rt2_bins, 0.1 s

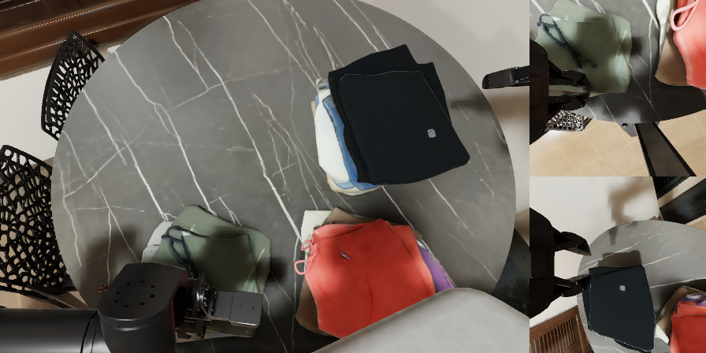R 548 -438 310, 48 8 -87, -3 100 8, 45. L 201 183 84, -14 -2 -99, -96 24 13, 10. Camera 164 62 844, 41 -5 -91, -12 -99 0

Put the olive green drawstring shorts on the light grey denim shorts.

0 128 128 128 128 128 128 128 125 129 126 128 127 128 255
